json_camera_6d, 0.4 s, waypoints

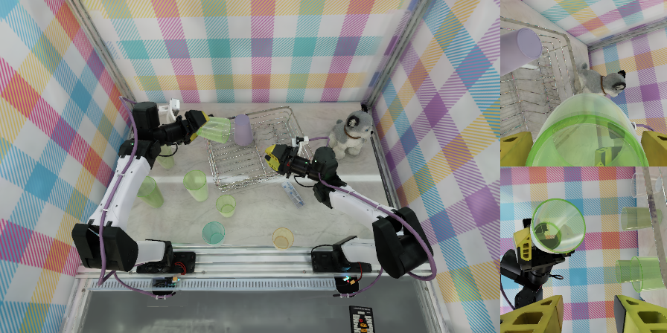R 60 -39 837, -90 -35 25, 3 54 84, 31. L -152 -134 816, 74 -34 59, 47 -36 -80, 66. Camera 960, -1 -50 -86
{"right": {"position": [0.060, -0.039, 0.837], "rotation": [0.426, -0.771, 0.474, 0.030, 0.536, 0.844], "gripper": 0.031}, "left": {"position": [-0.152, -0.134, 0.816], "rotation": [-0.480, -0.871, 0.104, 0.475, -0.358, -0.804], "gripper": 0.066}}

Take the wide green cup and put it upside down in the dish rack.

{"right": {"position": [0.076, -0.049, 0.824], "rotation": [0.659, -0.643, 0.390, 0.036, 0.545, 0.837], "gripper": 0.072}, "left": {"position": [-0.181, -0.166, 0.877], "rotation": [-0.021, -0.998, -0.052, 0.891, 0.005, -0.453], "gripper": 0.026}}
